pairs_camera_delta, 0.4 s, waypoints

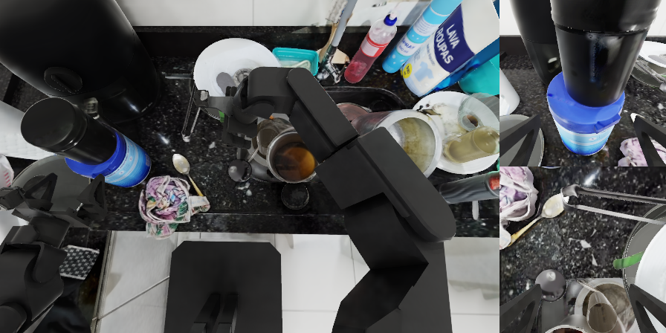R -52 -96 539, -46 23 86, 4 -96 28, 92. L -362 27 455, 3 -82 57, 100 2 -2, 99. Camera 624, -1 -26 -97

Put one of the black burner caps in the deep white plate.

R: position x=+19 y=+66 z=+6 rotation rx=+0.9 ry=-4.4 rz=-24.9 grip=+1
